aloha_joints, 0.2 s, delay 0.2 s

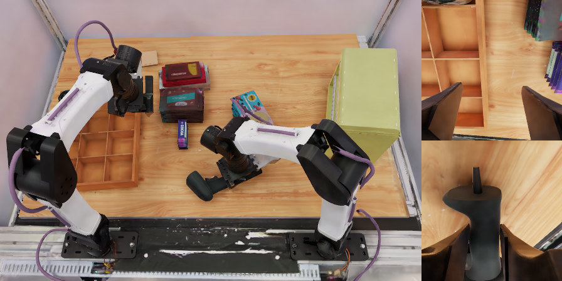R joints 54 104 67 -58 8 119, 181 -49 30, 6 -14 -99, -91 -42 0, 35. L joints -17 94 81 -54 -10 -17, 344 221 146, 41 6 -91, 5 -100 -4, 70. Camera -187 -27 936, 48 3 -88, 1 -100 -3
[-0.291, 1.645, 1.408, -0.941, -0.172, -0.298, 0.79, 0.934, 1.816, 1.172, -1.006, 0.145, 2.077, 0.40]

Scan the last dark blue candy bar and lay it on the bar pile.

[-0.297, 1.610, 1.404, -0.957, -0.141, -0.294, 0.79, 0.932, 1.820, 1.175, -1.001, 0.142, 2.084, 0.79]
